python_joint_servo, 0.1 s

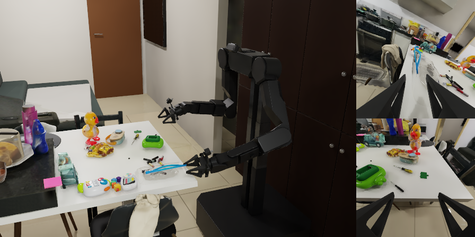R joints 5 6 -1 -104 -5 -1 31, 439 -238 82, 93 -1 -37, -1 -100 1, 99. L joints 7 -34 -15 72 58 -6 13, 511 376 61, 100 -6 -4, -4 -92 38, 44. Camera 1034 1684 820, -32 -88 -34, -94 34 0
right.servo_j([0.086, 0.102, -0.019, -1.821, -0.094, -0.009, 0.542])
right.gripper.move(0.099)
left.servo_j([0.124, -0.595, -0.268, 1.257, 1.007, -0.109, 0.225])
left.gripper.move(0.044)

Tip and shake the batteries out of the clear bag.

left.servo_j([0.158, -0.588, -0.276, 1.227, 1.004, -0.123, 0.223])
left.gripper.move(0.045)
